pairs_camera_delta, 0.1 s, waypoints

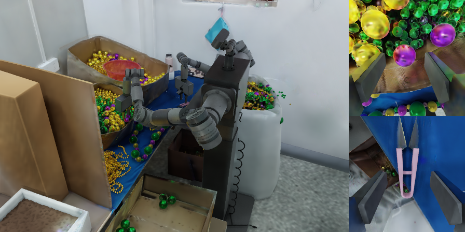R 65 -117 2311, -1 82 57, -62 -45 64, 43. L -297 -5 1989, -12 77 62, 52 -49 70, 39. Camera 1258, 0 -83 -56

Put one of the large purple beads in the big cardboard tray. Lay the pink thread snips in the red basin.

R: position x=+2 y=+16 z=+10 rotation rx=+0.0 ry=+0.3 rz=-1.0 grip=-1 | L: position x=+0 y=+14 z=+7 rotation rx=+0.0 ry=+0.0 rz=+0.0 grip=-1
